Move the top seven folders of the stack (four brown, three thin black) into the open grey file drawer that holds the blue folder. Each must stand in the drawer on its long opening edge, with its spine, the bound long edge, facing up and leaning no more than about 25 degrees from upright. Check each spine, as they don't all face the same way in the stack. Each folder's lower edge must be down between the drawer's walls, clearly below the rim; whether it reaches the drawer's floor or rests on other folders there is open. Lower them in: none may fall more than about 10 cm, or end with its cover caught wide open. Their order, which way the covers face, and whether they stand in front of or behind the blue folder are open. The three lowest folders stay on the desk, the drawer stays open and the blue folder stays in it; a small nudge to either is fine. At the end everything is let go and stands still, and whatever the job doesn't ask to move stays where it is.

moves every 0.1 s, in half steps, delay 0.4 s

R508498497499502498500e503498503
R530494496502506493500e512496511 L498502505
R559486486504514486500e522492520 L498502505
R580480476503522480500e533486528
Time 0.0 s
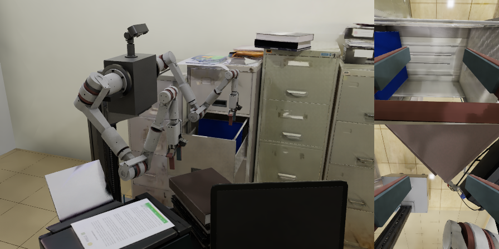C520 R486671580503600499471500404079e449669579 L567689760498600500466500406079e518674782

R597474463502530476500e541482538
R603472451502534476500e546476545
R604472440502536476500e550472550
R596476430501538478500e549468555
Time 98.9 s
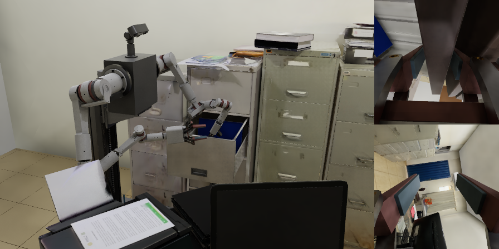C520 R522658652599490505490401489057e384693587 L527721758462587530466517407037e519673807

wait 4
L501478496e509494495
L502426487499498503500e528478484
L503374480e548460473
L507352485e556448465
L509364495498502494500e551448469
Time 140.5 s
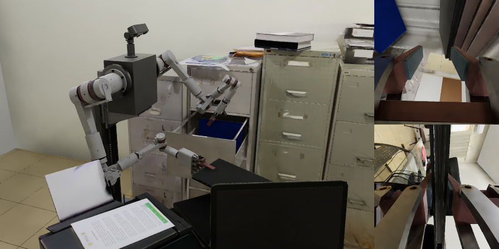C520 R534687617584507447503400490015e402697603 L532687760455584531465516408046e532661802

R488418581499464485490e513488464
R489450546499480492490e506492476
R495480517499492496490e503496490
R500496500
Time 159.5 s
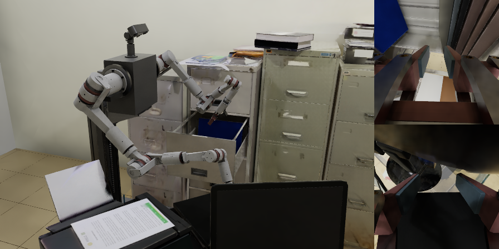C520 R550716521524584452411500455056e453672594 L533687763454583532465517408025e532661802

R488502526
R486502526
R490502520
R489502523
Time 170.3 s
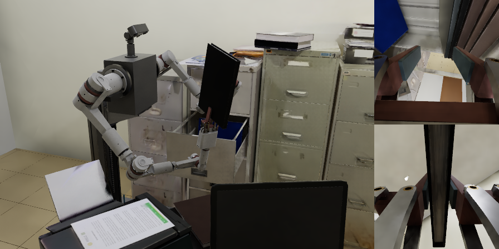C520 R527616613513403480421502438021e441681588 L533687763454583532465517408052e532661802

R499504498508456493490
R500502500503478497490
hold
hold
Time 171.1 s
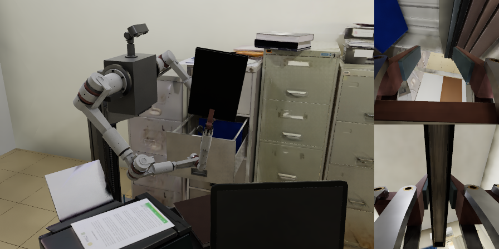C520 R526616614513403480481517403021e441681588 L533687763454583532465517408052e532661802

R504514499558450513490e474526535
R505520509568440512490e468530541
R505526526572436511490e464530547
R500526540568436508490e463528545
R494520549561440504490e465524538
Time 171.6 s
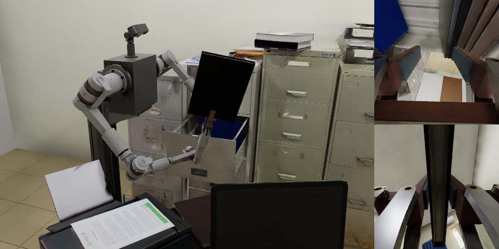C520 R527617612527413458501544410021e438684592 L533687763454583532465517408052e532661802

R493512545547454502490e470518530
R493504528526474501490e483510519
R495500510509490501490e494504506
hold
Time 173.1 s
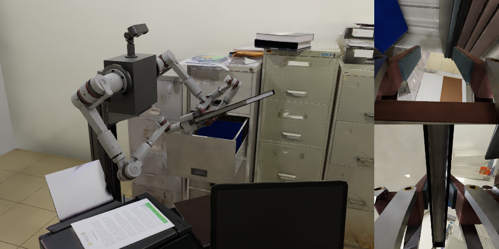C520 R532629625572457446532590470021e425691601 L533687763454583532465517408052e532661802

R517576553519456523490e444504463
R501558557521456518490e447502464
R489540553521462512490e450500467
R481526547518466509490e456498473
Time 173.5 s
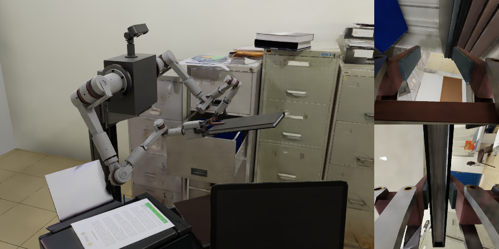C520 R543648633593478469519597488021e416692594 L533687763454583532465517408052e532661802

R480512535515476505490e469498479
R487504517510488503490e483498489
R496500506e494500496
hold
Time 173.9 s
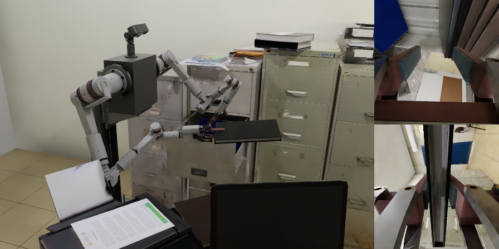C520 R541657646600491496509599507021e407692588 L533687763454583532465517408052e532661802

hold
hold
hold
L501500491496500501500e501500496
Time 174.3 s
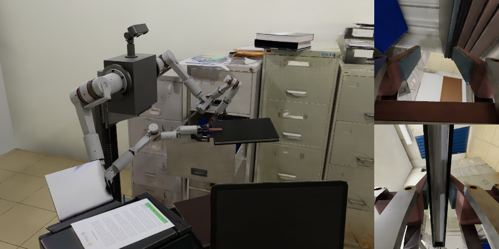C520 R540658649600493501507599512021e403692586 L533687763454583532465517408052e532661802

L502500465484498508500e502500487
L508496432469496515500e502500476
L515490399454496521500e502500463
L523480373440496523500e501500455
L531466353430492525500e501498449
L541450347423490523500e498498446
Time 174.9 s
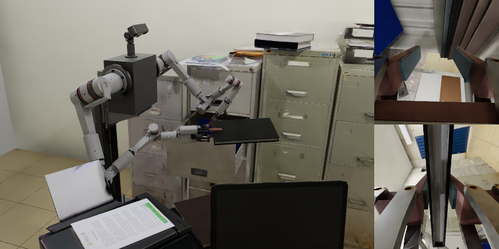C520 R540658649600493501507599512021e403692586 L534687752447583518466498406052e532661798

L554432343416488519500e498496439
L562422353418486514500e496494442
L569414361419482512500e496492440
L572412379425480510500e494492443
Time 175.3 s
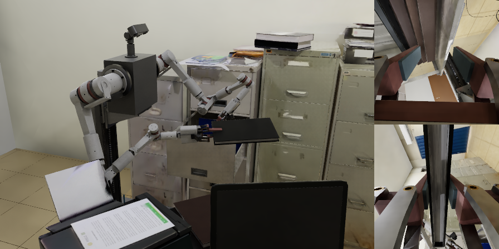C520 R540658649600493501507599512021e403692586 L540680725434572478474450417052e532661789

L568420404435480508500e495492449
L561432425447482506500e495492457
L547450447463486503500e495492468
L526472472479492501500e498496482
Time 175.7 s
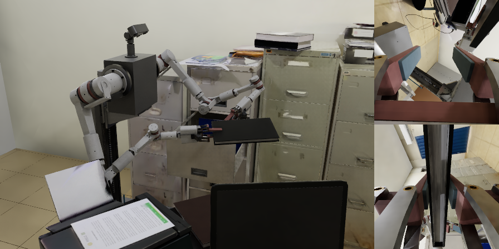C520 R540658649600493501507599512021e403692586 L555662695435538434487409460052e531660778

L509490488492496501500e498500494
hold
hold
hold
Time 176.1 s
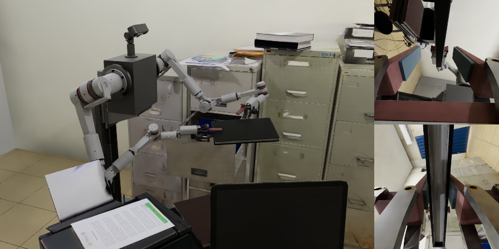C520 R540658649600493501507599512021e403692586 L565651683442515420492401487052e530658771

hold
L502504465e505486483
L505514401e510464450
L497518391e510458444
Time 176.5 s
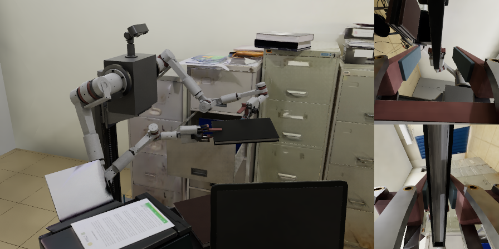C520 R540658649600493501507599512021e403692586 L565651681443514419493401488052e530656767

L494506447e505478473
L496500489
hold
hold
hold
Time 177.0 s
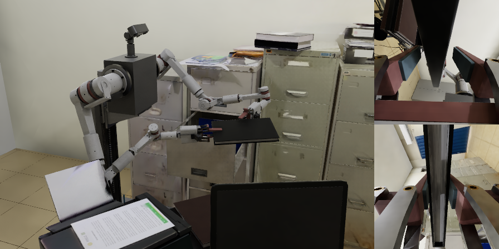C520 R540658649600493501507599512021e403692586 L565654665442514419493401488052e531653762

L502500499500500500460
L500500500500500500460
L500498500500500500460
L500500500500500500479
L500502500500500500480
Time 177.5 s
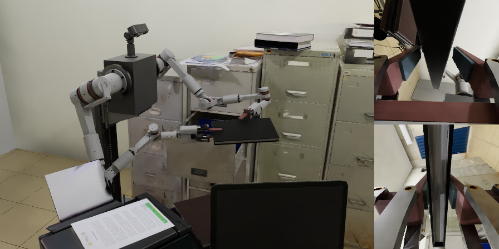C520 R540658649600493501507599512021e403692586 L565653665443514419493401488041e531653762

L500500500500500500480
L500500500500502500480
hold
hold
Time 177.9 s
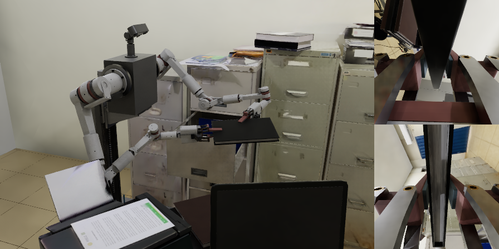C520 R540658648600493501507599512021e403692586 L565654665442514419493401488021e531653762

hold
hold
R500502500500500500537
R500500500500500500537
R500500500500500500530
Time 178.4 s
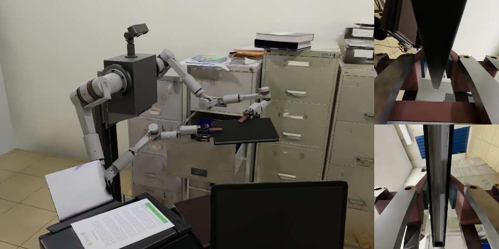C520 R540657648600492501507599512024e403692586 L565654665442514420494401487021e531652762

R500502500500500500511
hold
hold
hold
hold
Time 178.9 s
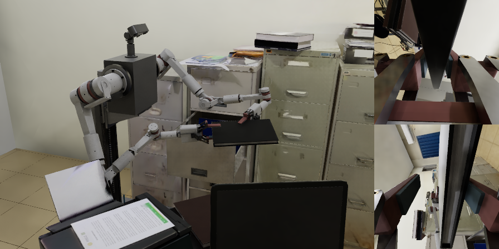C520 R540656649600491501509599512056e400692585 L565656666442515420494401486021e532652762

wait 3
R465506502e466502495
R400514506500496500500e402502486
R387514510500494500500e386496485
R440512504e440496492
R487506500
hold
hold
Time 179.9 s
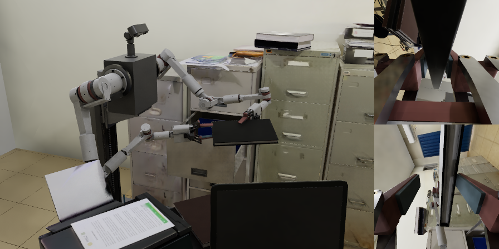C520 R524658650599491504509599512056e392692585 L565655666442515420493401486021e532652762

hold
L501498504503500501490e501500502
L507494519511500502490e512490509
L515488537523502505490e523474517
L523482553532502506490e536456523
L532474571541500507490e543444531
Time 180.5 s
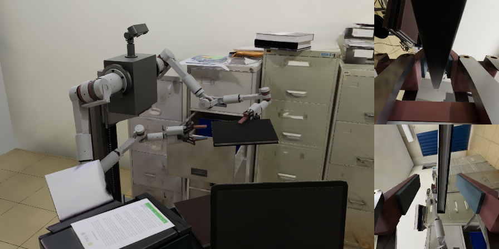C520 R523658650600491504509599512056e387692584 L565655666442515420494401485021e533651763

L537468587546498509490e547434536
L542460600552494509490e548424540
L544456607554488508490e543424544
L543450614556484508490e539420545
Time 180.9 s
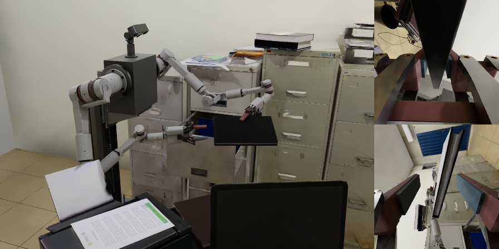C520 R523658650600491504509599512056e387692584 L570651680439533428500409458021e540642769

L543448614554480508490e533422546
L538444612551478507490e528422543
L531448599544476505490e521434541
L524452585536478504490e515444535
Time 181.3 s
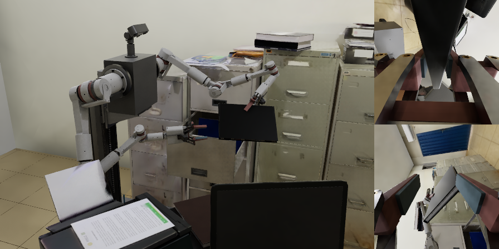C520 R523658650600491504509599512056e387692584 L577643701441554439510430429021e547628776

L517464566527484503490e509458526
L512480538515490501490e505474515
L505492513506494500490e502492506
hold
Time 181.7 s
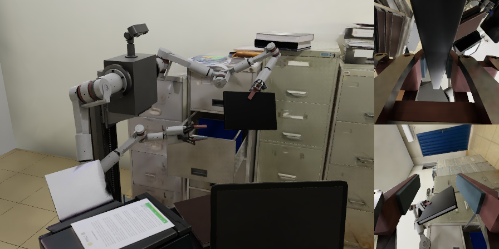C520 R523658650600491504509599512056e387692584 L584632722447569451526458413021e552615784

hold
hold
hold
L497504503503500501490e501500502
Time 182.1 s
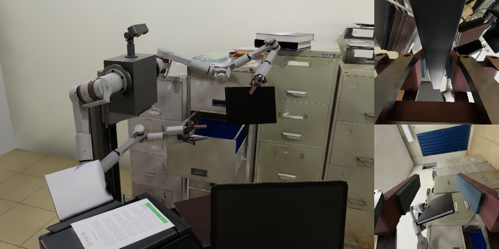C520 R523658650600491504509599512056e387692584 L585630727449572453530464412021e553611786

L485514512511504502490e500502506
L468530522525506504490e501506510
L453542536537508504490e500514517
L438554547546512505490e501516521
L427564558553516505490e500520523
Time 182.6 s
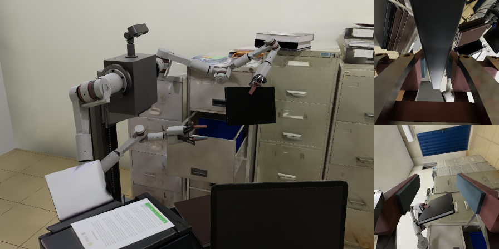C520 R523658650600491504509599512056e387692584 L584631727448573456529467410021e553612787

L418570569558518507490e500522523
L414570581562520508490e498522524
L415564590564524507490e497520522
L417556595564524507490e497520520
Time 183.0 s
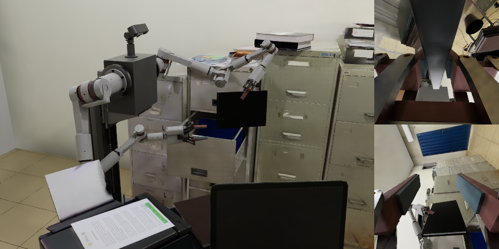C520 R523658650600491504509599512056e387692584 L571641737443581486521498402021e553614791

L425544594561522506490e497520520
L435534591555524506490e495518517
L448522576544520505490e496516514
L461512558536514504490e497514510
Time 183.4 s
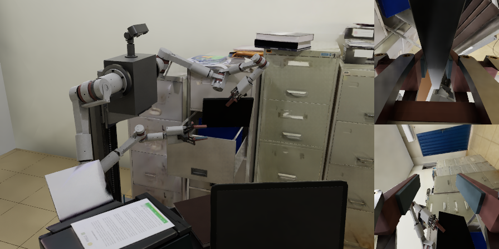C520 R523658650600491504509599512056e387692584 L550656758440570538500548412021e553619796

L480506535522508501490e498508505
L492504513508504499490e499502503
hold
hold
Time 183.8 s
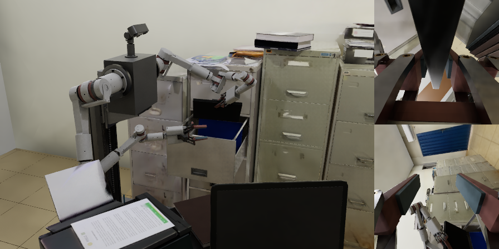C520 R523658650600491504509599512056e387692584 L540660771444554563487570429021e552622799

hold
hold
hold
hold
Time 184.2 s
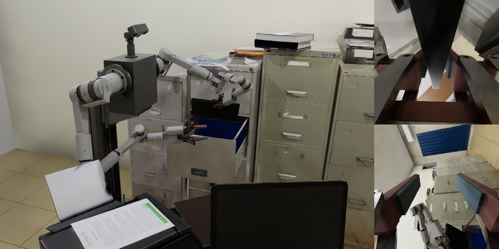C520 R523658650600491504509599512056e387692584 L539660773445552566485571431021e552623799

L500506500e498506501
L501526496492502503490e494524500
L497554491483506506490e486546503
L493578486475508507490e479566505
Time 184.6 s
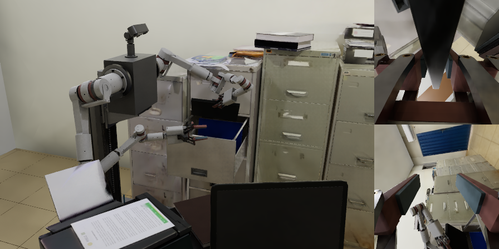C520 R523658650600491504509599512056e387692584 L539660773445552566486572432021e552624799

L490598482469510509490e469584507
L486608484467510509490e458596508
L483616483465510508490e447604512
L483616487466510506490e440602515
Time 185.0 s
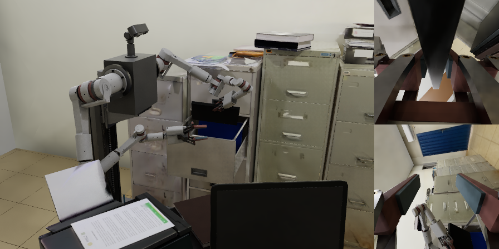C520 R523658650600491504509599512056e387692584 L539673771447559560480561423021e547635801

L481614494468508505490e432598518
L478610499470506504490e426594520
L479600507473506501490e426584520
L479586512478506499490e429570521
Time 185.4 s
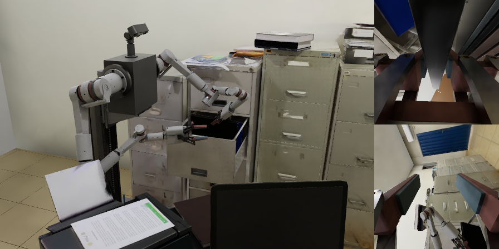C520 R523658650600491504509599512056e387692584 L536697768448571548471538412021e536654803

L483568517485504499490e440554517
L488550515489502500490e453538512
L493530509494502500490e472522506
L494512502e488508502
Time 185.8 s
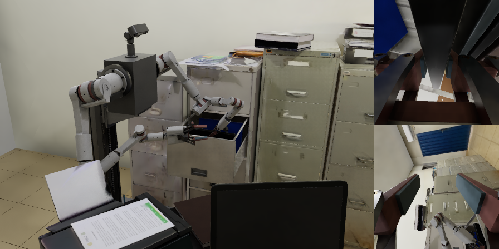C520 R523658650600491504509599512056e387692584 L533717769451579536467522408021e524669807

hold
hold
hold
hold
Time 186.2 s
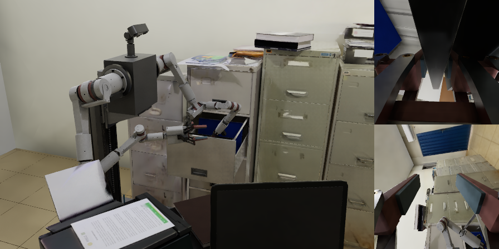C520 R523658650600491504509599512056e387692584 L533721771451581533466518408021e518674808

L500500500500500500514
L500500500500500500511
L500500500500500500509
hold
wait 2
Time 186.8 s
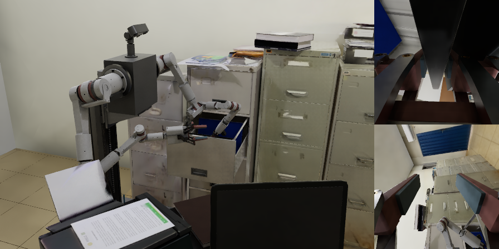C520 R523658650600491504509599512056e387692584 L532721771451581533467518407030e518675808

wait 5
L501486496e508494497
L504446486499498503500e525482491
L510402480e541466485
L514374480496500501500e553452481
L514374486496504501500e553450481
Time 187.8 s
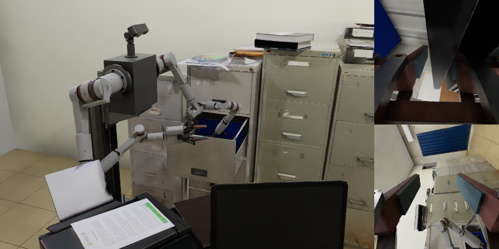C520 R523658650600491504509599512056e387692584 L532719770450580533466518407031e520672807

L514390497499506498500e545454484
L511432500501504496500e528468490
L506474500e511488496
L502494499
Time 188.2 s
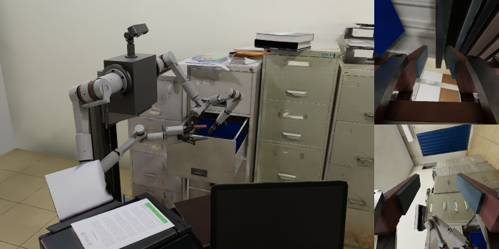C520 R523658650600491504509599512056e387692584 L533697767449579533466516408031e527667805

hold
hold
hold
R502500495498502501500e499502503
